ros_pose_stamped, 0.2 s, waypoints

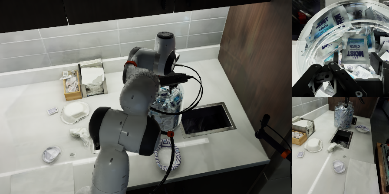R 570 -302 218, -3 -3 -100, -10 99 -2, 58. Camera -359 -95 1322, 63 -8 -77, -13 -99 0
pose: {position: {x: 0.5698, y: -0.3020, z: 0.2183}, orientation: {x: 0.052, y: -0.998, z: 0.012, w: 0.015}}
gripper: {position: 0.0581}

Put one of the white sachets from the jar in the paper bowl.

pose: {position: {x: 0.5679, y: -0.3009, z: 0.2190}, orientation: {x: 0.052, y: -0.998, z: 0.009, w: 0.018}}
gripper: {position: 0.0181}
